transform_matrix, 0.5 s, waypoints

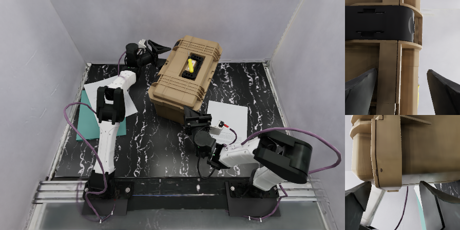R 286 -32 165, 100 8 -6, -6 -3 -100, 70. L 624 54 190, 55 -83 -4, 1 -4 100, 72. Camera -121 24 846, 51 1 -86, -1 -100 -2
right matrix: 0.081 -0.056 0.995 0.286 -0.996 -0.030 0.079 -0.032 0.025 -0.998 -0.059 0.165; gripper: 0.070
left matrix: 0.832 0.014 0.555 0.624 0.555 -0.037 -0.831 0.054 0.009 0.999 -0.038 0.190; gripper: 0.072

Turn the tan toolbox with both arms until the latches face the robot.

right matrix: 0.062 -0.047 0.997 0.297 -0.998 -0.015 0.061 -0.033 0.012 -0.999 -0.048 0.172; gripper: 0.029
left matrix: 0.828 0.056 0.558 0.632 0.560 -0.039 -0.828 0.038 -0.024 0.998 -0.063 0.167; gripper: 0.071
